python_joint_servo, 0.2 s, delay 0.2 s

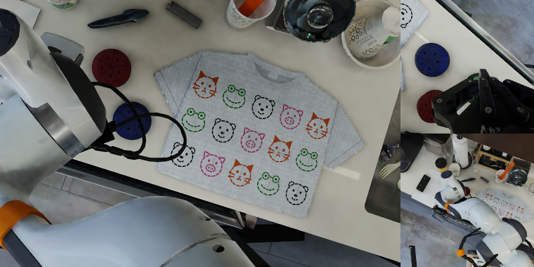R joints 39 39 3 -92 4 118 17, 457 425 242, -26 -10 -96, -36 93 0, 2. Camera 439 300 1010, 1 -15 -99, 1 -99 15
arm.servo_j([0.676, 0.686, 0.044, -1.611, 0.064, 2.051, 0.297])
arm.gripper.move(0.002)

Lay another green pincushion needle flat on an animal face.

arm.servo_j([0.673, 0.374, -0.017, -2.097, 0.105, 2.350, 0.445])
arm.gripper.move(0.000)
